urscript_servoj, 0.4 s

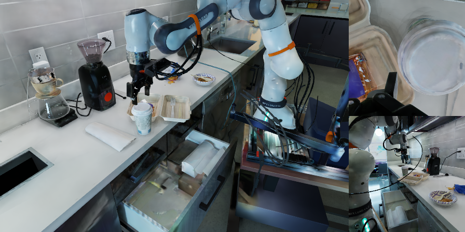R joints 21 26 18 -87 -10 114 50, 560 407 167, 3 1 -100, 16 99 1, 85. Camera 173 1139 630, 26 -79 -56, -95 -31 0
servoj([0.3729, 0.4569, 0.3216, -1.5260, -0.1799, 1.9925, 0.8792])
rq_move(0)

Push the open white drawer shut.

servoj([0.3761, 0.4647, 0.3273, -1.4578, -0.1653, 1.9085, 0.8657])
